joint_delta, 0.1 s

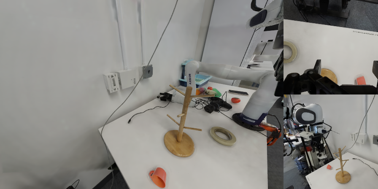R joints -3 -8 8 -126 6 107 -4, 450 64 377, -20 4 -98, -13 99 7, 87. Camera 521 409 499, 70 -55 -45, -64 -77 -5

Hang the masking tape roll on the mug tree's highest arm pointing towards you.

R484605437460502680310500
